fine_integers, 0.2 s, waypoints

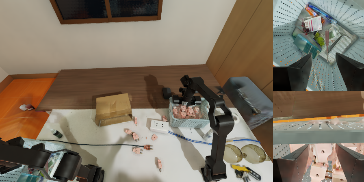R 405 -262 92, 1 0 -100, -10 -99 0, 44. L 43 592 211, 2 20 -98, 45 -88 -17, 40. Camera -74 67 817, 66 1 -75, -2 -100 -3
40527,-26214,9215,31333,-1569,89,4386,4289,59191,21086,-28683,-6742,-1019,4003

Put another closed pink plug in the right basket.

40375,-26195,9382,31308,-1523,30,3998,4288,59208,21092,-28682,-6731,-1025,3972
